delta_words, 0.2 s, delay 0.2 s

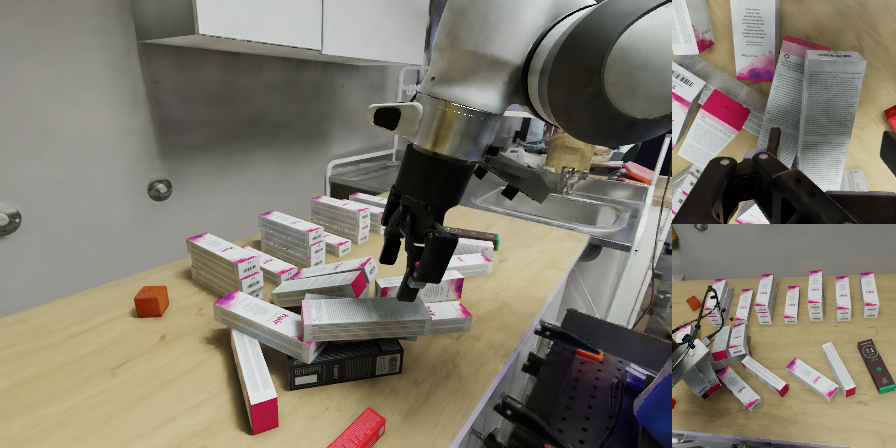R 80 223 401, -21 97 8, 16 11 -98, 75. Camera 365, 1 35 94, 100 -2 0

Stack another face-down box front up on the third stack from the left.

R up 2 near 6 tipnear 1 cw 1 tipleft 2 open 1
